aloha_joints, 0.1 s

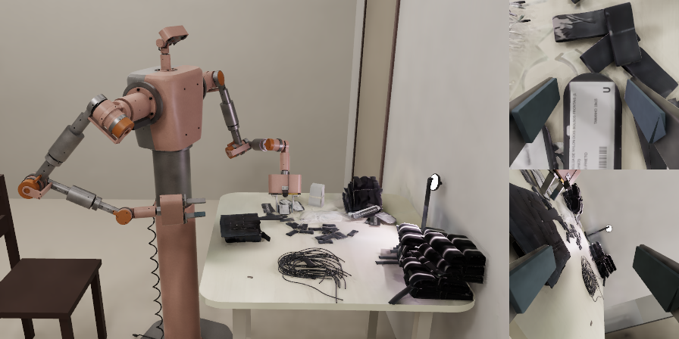R joints 51 -74 -107 -104 -15 -28 -51, 218 -163 142, 86 51 0, 20 -34 92, 70. L joints -102 -79 130 -103 -28 82 27, 453 180 20, 14 -40 -91, -94 -33 0, 60. Camera 990 -1676 917, -32 88 -34, 94 34 0
[-1.773, -1.386, 2.262, -1.794, -0.483, 1.437, 0.477, 0.77, 0.898, -1.284, -1.864, -1.824, -0.265, -0.489, -0.893, 0.89]

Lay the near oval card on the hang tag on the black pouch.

[-1.775, -1.388, 2.264, -1.783, -0.483, 1.435, 0.480, 0.79, 0.898, -1.284, -1.864, -1.824, -0.265, -0.489, -0.893, 0.89]
